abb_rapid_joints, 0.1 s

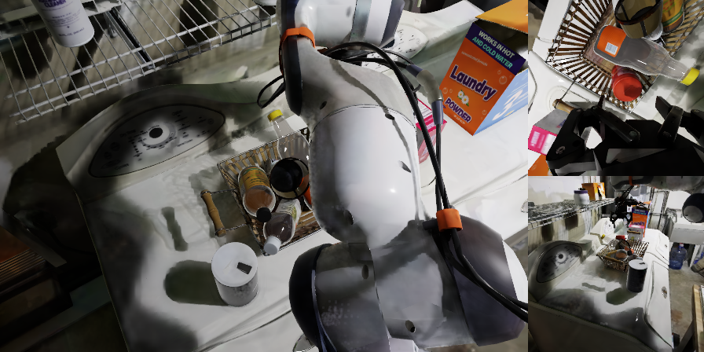R joints 20 42 -56 -66 35 89 24, 677 -166 185, -5 5 -100, 79 61 -1, 83. Camera 197 179 773, 53 -20 -83, -36 -93 0
MoveAbsJ [19.6,42.4,-56.1,-66.2,34.9,89.2,23.9], vmax, fine, tool0;
g_MoveTo 83.4;

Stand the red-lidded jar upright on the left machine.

MoveAbsJ [20.9,42.5,-56.2,-69.3,34.7,91.5,23.2], vmax, fine, tool0;
g_MoveTo 83.8;
